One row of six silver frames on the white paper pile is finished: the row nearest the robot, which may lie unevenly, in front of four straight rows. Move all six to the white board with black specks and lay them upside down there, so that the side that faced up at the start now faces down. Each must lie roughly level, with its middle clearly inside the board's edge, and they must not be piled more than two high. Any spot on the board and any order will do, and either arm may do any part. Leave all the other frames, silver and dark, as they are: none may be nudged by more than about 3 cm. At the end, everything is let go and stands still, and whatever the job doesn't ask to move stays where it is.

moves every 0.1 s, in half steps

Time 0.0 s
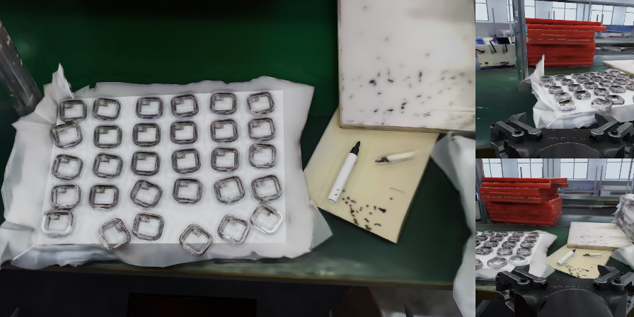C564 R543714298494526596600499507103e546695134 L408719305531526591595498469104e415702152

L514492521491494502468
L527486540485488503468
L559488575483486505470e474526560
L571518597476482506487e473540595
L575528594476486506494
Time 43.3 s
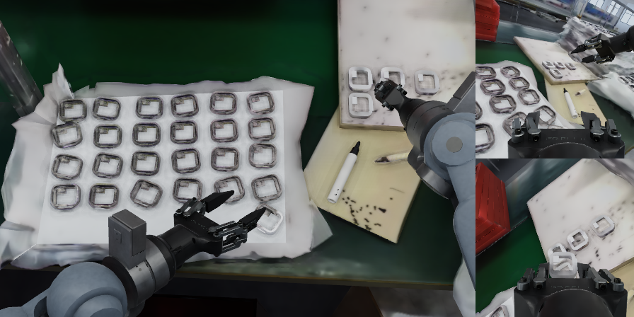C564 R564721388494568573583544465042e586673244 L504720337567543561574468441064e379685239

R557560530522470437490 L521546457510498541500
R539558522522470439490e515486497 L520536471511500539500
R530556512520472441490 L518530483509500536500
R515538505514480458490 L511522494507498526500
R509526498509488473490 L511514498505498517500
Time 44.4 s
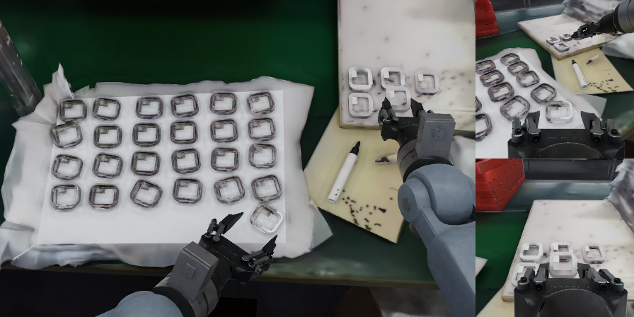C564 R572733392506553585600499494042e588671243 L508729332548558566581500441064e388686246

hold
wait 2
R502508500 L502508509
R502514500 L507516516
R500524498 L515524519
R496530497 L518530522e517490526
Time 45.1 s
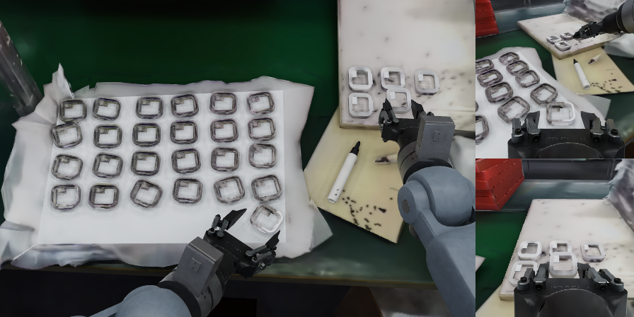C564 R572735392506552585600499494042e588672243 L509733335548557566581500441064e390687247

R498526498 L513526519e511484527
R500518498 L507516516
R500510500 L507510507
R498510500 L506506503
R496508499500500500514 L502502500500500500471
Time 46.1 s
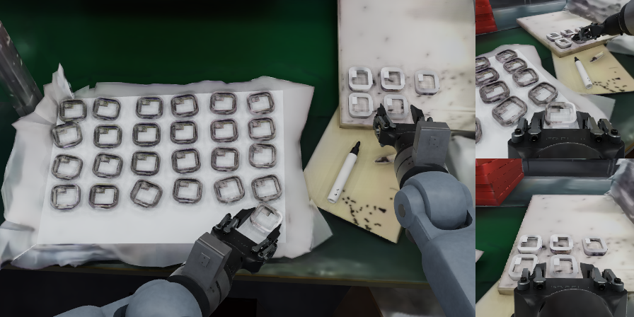C564 R572738392506552585600499494053e587673243 L511736337548558566581500441049e391683252

R491456494496504511500 L504470491498502491490
R485436491491510523500 L504458491497502485490e475480501
R468410486488520540500 L498440500495502475490
R452404476481526553500 L502430500491504464490
R435402467480528561500 L492428521490502459490
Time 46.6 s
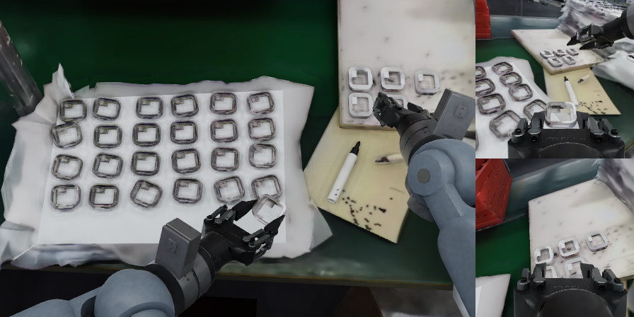C564 R566722386500565576592530474053e589672242 L512722337562549561577478440049e384680250

R430408462480530563500 L491432527488502457490
R417418455477530565507 L484438540488502457490
R415424453477530565507 L480444549490502459490
R414430451477532565505 L480452559490500459490e506514491
R414436449477532565500 L481458566488500459490e517520497
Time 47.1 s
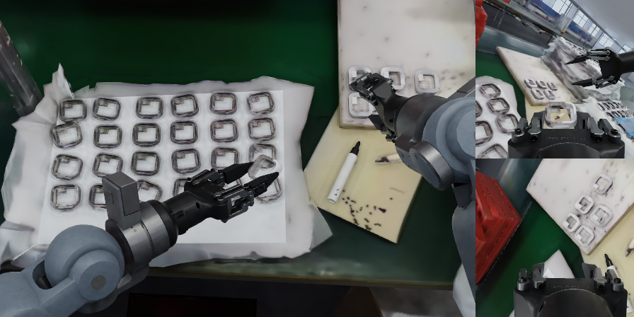C564 R545703373478575562547564440059e583676243 L510705347580526554558444441049e381680247

R412444450477532565500 L489468567486502458490
R413450453477532565500 L491470569488502459490
R415460457477532565500 L495476566488500459490
R420466462477532565500e472536486 L500480563488500459490
R432480473476530562500e467538483 L510488553487502461490
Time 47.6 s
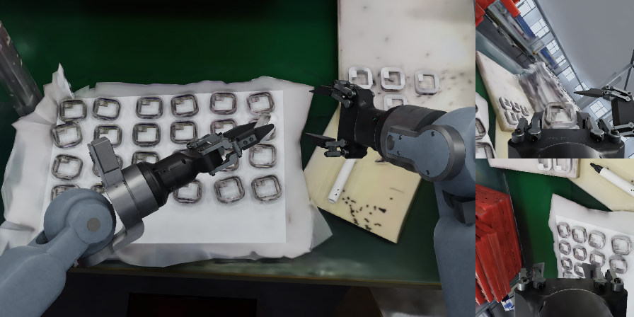C564 R523693361452567557485558420060e575685241 L510696361587498549528420447049e392686250

R444488485478528559500 L512494545489500463490
R460498496483522546500 L510498533491500474490e553522508
R477506502488514530500 L508502520493500484490e540516504
R493502505495508513500 L502500513498498491490
R500504502e484510499 L501500506
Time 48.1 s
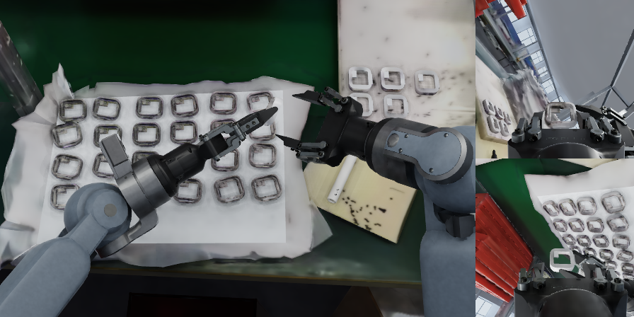C564 R516693361442558557459540418060e567692239 L512695366586485548512413452049e403690252

Re488506500 L499498504
R496498499 L501496504
L502496502
L502496502
hold
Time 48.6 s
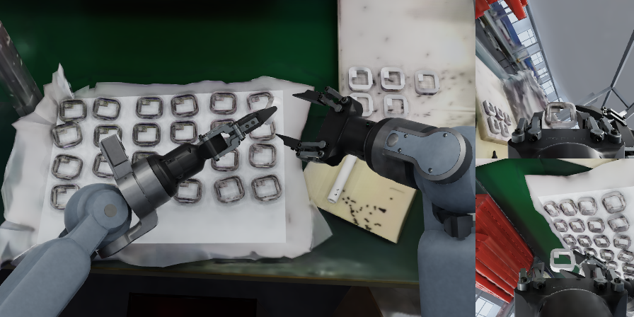C564 R516693361442558558459540418060e566693239 L512695366586485549512413452049e403690252

hold
hold
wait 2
R493506507
R488512512
R482520519
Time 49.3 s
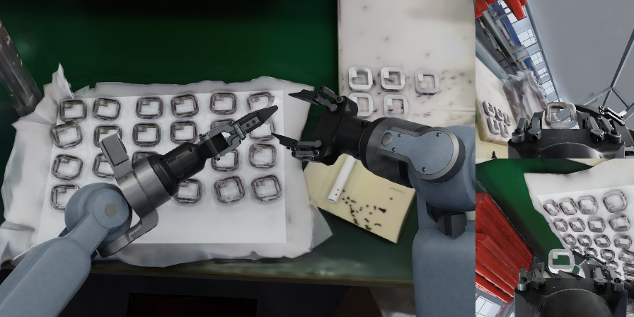C564 R514694362442557558459540418060e564693240 L512695366586485549512413451049e403690252

R481520525
R484518519
R489512514
R496508509
R497504506
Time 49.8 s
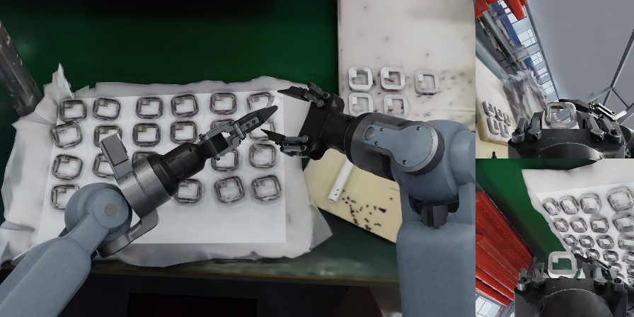C564 R511697365442557557459540418060e562693241 L512695366586485549512413451049e403690252

R499502504500500500470
R499500504500500500470
R499500504500500500479
R498502502500500500488
R498502502500500500488 L500500500500500500514
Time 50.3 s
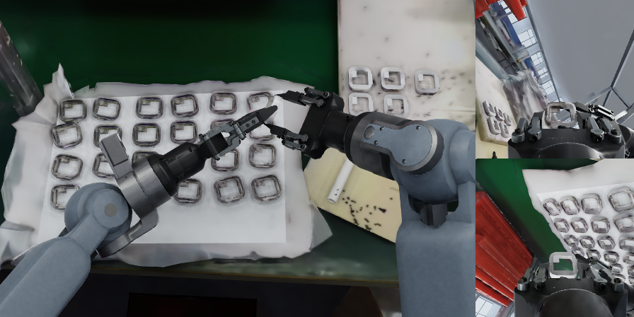C564 R511697366442557558459540418042e561693242 L512695366586485549512413451050e403690252

R500500502500500500488 L500500500500500500511
R500500500 L500500500500500500507
L500500500
R513502498 L489496502
R521506496 L479494504
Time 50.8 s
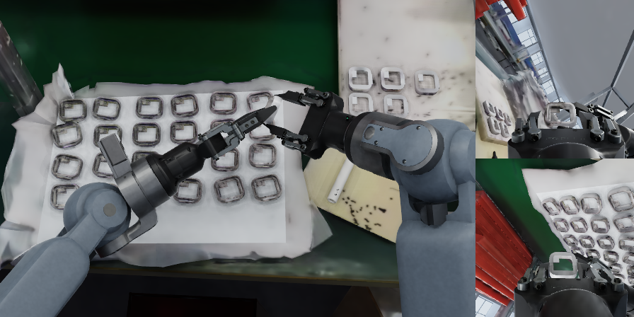C564 R511698366442557558459541418042e563692242 L511695366586485549512413451059e401689252

R549516497505494485490 L453490501
R568522497510486471490 L436488496
R592528508517478454490 L416494482
R602532518521472443490 L411500466
R613534526522470439490 L405504453
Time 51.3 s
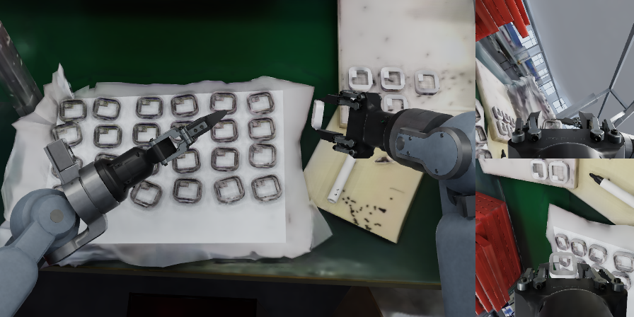C564 R532704368454568557495562422042e574686241 L491693362586485549513414451059e388687245

R616534533522470437490 L405504445e431500434
R617538537523470435490 L406508437e434496430
R612540540525470436490 L409510435
R612544542522470437490 L411512434
R610548540522470437490 L411512432
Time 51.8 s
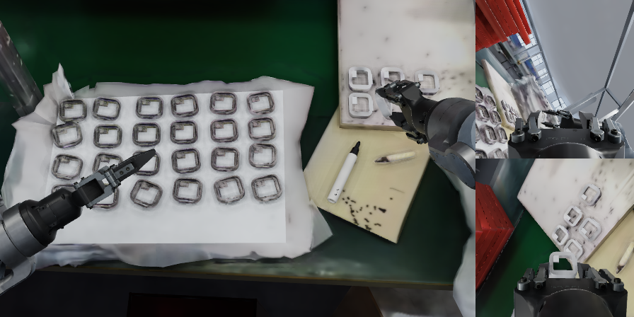C564 R561713379480573565555563446042e585676242 L466695347586485549512414451059e370683228

R606548541522470437490 L413514432
R601554538520470437490 L417514433
R587556535522470437490 L426514439
R580560530522470437490e525472497 L432514442
R559560520520472439490e517480495 L444512452
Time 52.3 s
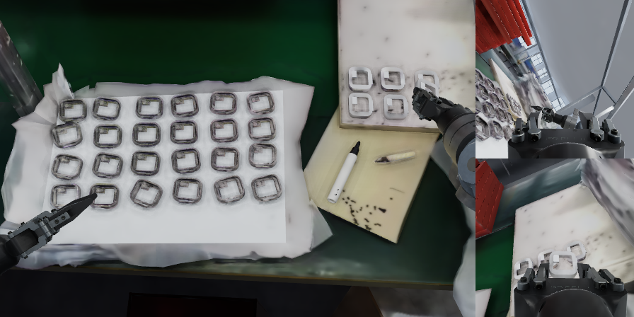C564 R583725390500562579594526479042e592669241 L446698331586485549512414451059e358674215

R546554513520474441490 L453512460
R521542506514480458490 L470506474
R511536498510486471490 L481506484e494496480
R504516499505494487490 L491500492e500504488
R501510496 L497502495
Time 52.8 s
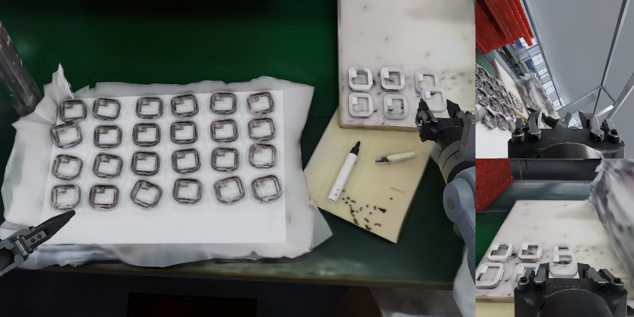C564 R587733391506553585600499494042e592669240 L440699326586485549513414451059e355671210

hold
hold
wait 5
R500506500
R500514500
R502522500
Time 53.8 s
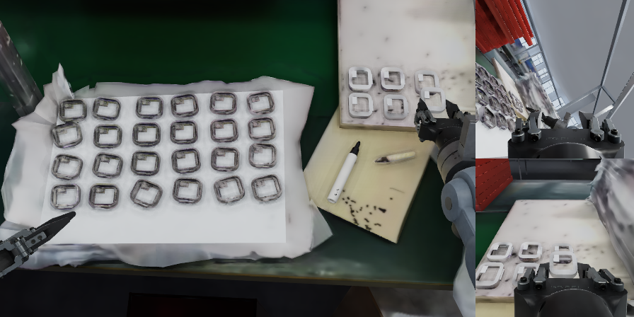C564 R587734392506553585600499494042e592670241 L440699326586485549512414451059e355671210

R505528497
R503524496
R503518496
R502510500
R502510498
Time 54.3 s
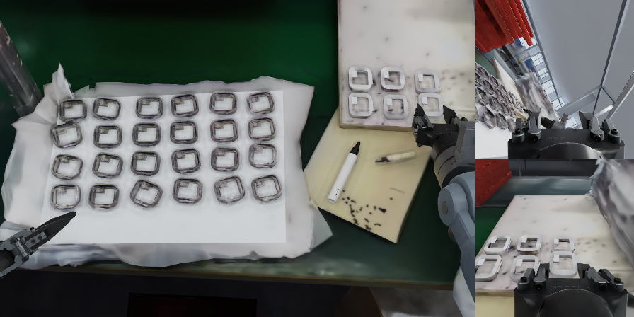C564 R587738391506553585600499493042e590671241 L440699326586485549512414451059e355671210

R502506498500500500514
R502504498500500500512
R502504500500500500509
R502504500
R500464488
